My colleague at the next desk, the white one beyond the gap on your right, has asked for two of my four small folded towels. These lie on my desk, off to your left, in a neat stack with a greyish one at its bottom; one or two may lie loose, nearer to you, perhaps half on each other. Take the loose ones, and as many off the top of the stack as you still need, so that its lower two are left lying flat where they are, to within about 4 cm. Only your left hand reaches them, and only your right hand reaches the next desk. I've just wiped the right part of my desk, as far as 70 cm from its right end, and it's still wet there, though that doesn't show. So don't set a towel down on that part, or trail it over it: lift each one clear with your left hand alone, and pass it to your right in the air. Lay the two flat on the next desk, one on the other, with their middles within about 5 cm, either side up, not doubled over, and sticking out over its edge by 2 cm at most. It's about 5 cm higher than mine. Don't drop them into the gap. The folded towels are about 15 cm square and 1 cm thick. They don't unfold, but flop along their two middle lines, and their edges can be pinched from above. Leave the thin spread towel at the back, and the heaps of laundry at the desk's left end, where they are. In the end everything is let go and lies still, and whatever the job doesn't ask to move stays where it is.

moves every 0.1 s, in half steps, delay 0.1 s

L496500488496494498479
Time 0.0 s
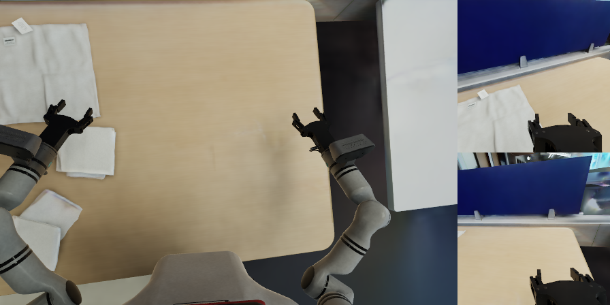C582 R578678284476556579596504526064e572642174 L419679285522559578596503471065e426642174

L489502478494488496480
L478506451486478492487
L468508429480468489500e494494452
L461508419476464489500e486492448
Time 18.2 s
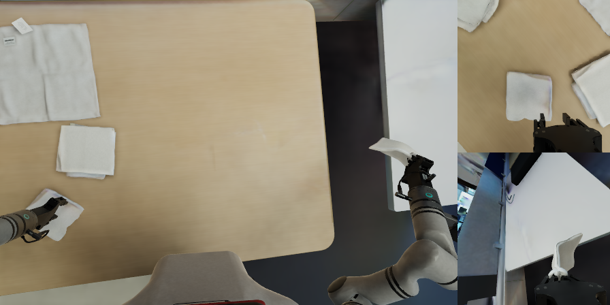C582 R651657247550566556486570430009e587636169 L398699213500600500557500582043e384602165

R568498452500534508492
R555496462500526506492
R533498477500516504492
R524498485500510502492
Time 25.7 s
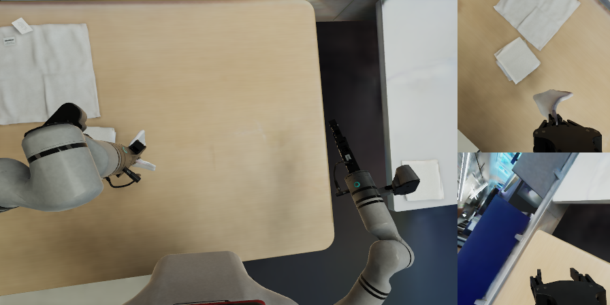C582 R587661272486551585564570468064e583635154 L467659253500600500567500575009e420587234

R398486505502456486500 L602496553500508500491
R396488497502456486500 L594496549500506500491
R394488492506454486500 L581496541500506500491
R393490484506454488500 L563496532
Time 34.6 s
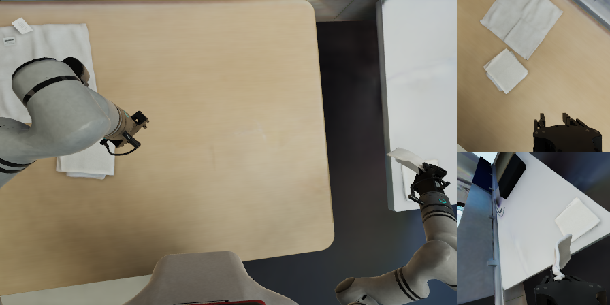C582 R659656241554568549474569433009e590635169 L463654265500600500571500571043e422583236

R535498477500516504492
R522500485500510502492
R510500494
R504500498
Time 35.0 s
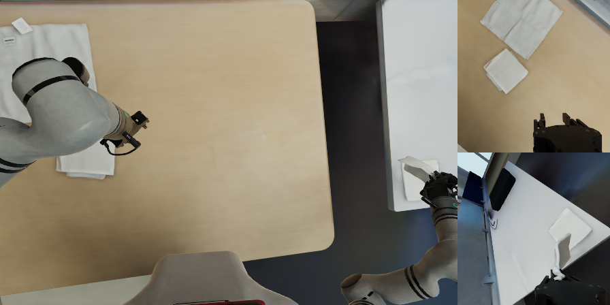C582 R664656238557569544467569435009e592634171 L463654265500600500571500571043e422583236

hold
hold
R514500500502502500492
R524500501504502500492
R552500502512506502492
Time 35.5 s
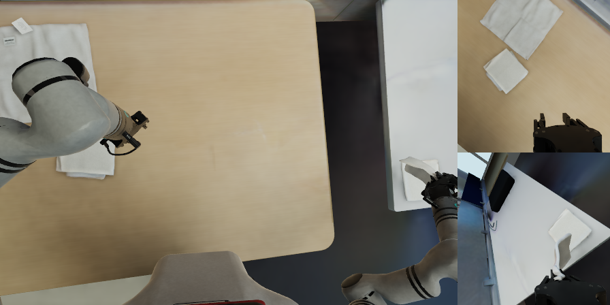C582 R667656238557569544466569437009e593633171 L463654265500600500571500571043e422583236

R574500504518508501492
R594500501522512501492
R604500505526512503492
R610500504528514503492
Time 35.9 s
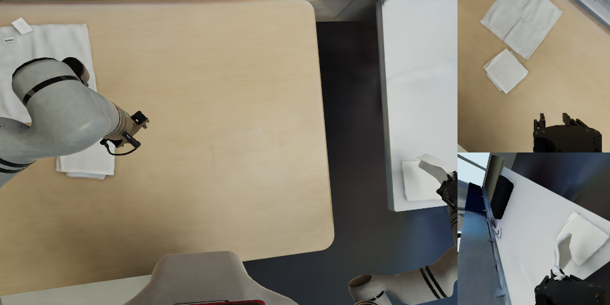C582 R685658238560563550459577451009e597630172 L463654265500600500571500571043e422583236

R610496506528514501492
R586504501524510501492
R566508494520510501492
R521526481512506502492
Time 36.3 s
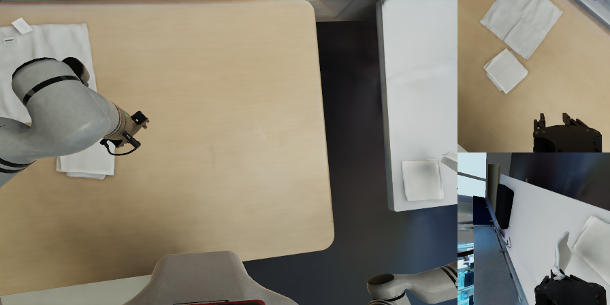C582 R704660237563555555455583469009e601627173 L463654265500600500571500571043e422583236

R485540472506502500492
R465558463
R459562459
R459560461
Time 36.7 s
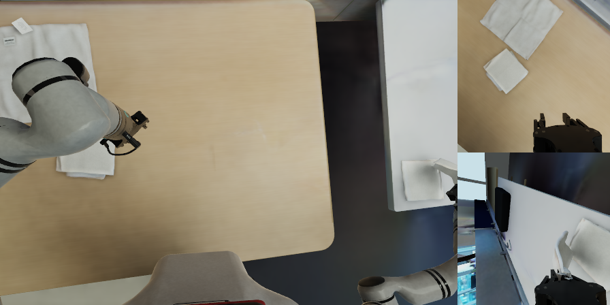C582 R699668231564553556455585471009e596630170 L463654265500600500571500571043e422583236

R461560463
R465560469
R471560473
R475564477
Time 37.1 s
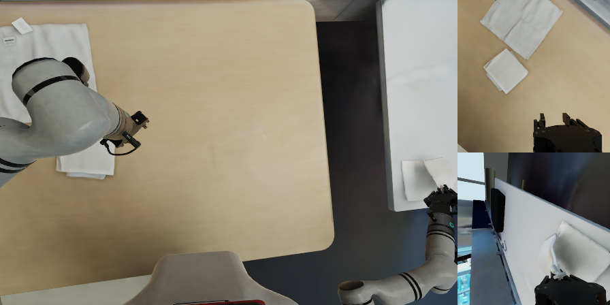C582 R692680225564553556456585471009e589635167 L463654265500600500571500571043e422583236

R479564481
R484556487
R488548488
R492534492
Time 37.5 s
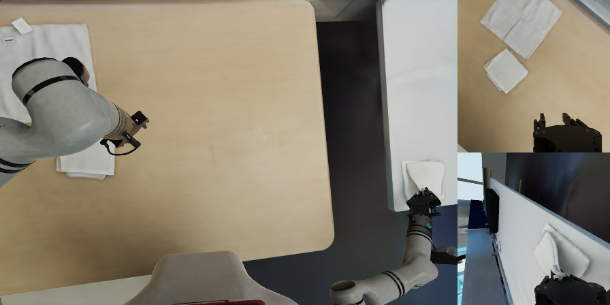C582 R689692222564553556455584471009e585637166 L463654265500600500571500571043e422583236

R494520498
R498508500
R498504500
hold
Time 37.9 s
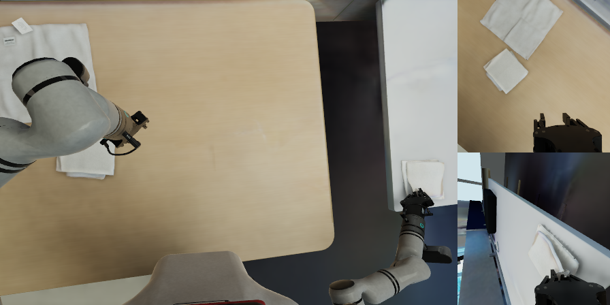C582 R688694221564553556455584471009e585637166 L463654265500600500571500571043e422583236

hold
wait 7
R500500500500500500521
R500500500500500500521
R500500500500500500516
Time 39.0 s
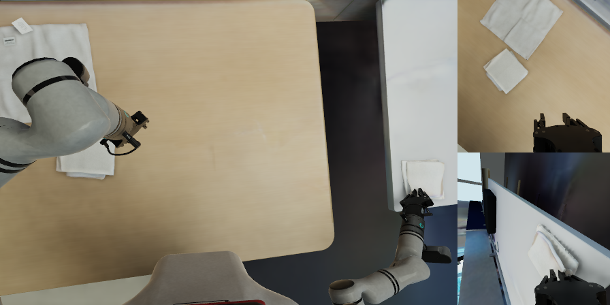C582 R688694221564553556454584471026e585637166 L463654265500600500571500571043e422583236

hold
hold
hold
hold
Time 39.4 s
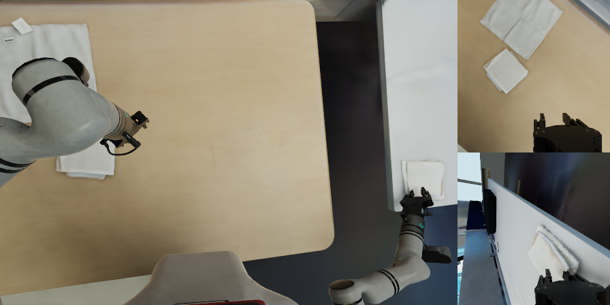C582 R688694221564553556454584471029e585637166 L463654265500600500571500571043e422583236

R494494494
R486488488
R469476469
R455464457
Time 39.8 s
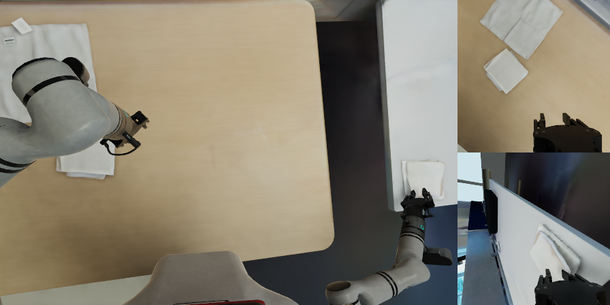C582 R685690220564552556455585473029e580638163 L463654265500600500571500571043e422583236

R446448446
R440438444
R448442450
R456448453
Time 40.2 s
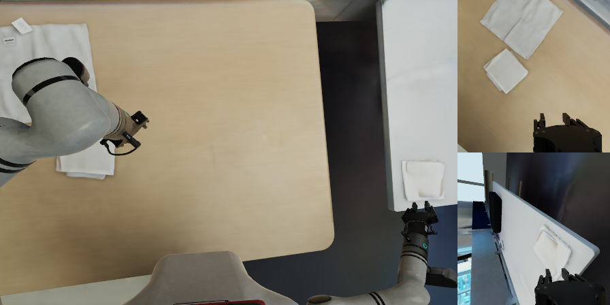C582 R674677210564552556455585472029e571639155 L463654265500600500571500571043e422583236

R469464469e475490461
R481478477e485488464
R492492488
R500496492
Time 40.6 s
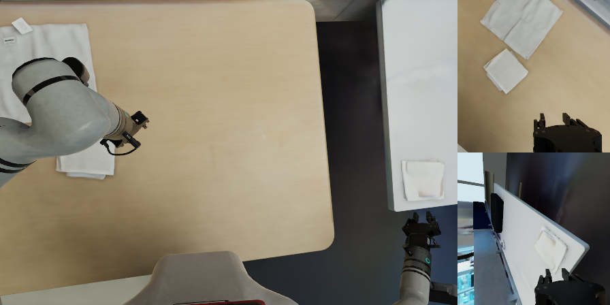C582 R670671205564553556455585472029e566638150 L463654265500600500571500571043e422583236

hold
hold
hold
hold
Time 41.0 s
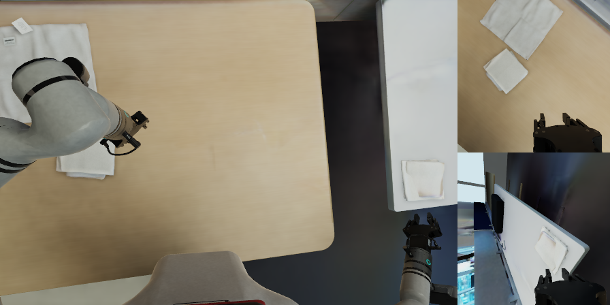C582 R670671205564553556455584472029e566638150 L463654265500600500571500571043e422583236

hold
hold
hold
hold
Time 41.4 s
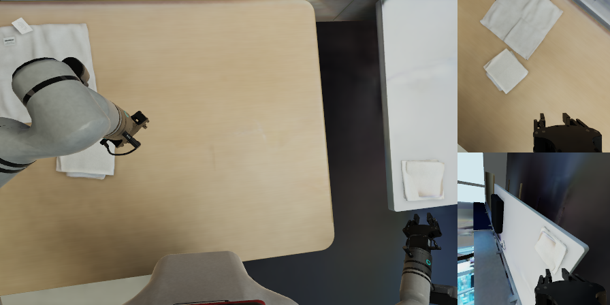C582 R670672205564553556454584472029e566638149 L463654265500600500571500571043e422583236

hold
hold
hold
hold
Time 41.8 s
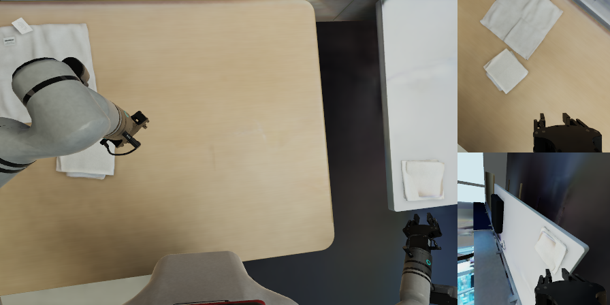C582 R670671205564553556455584472029e566638149 L463654265500600500571500571043e422583236

done
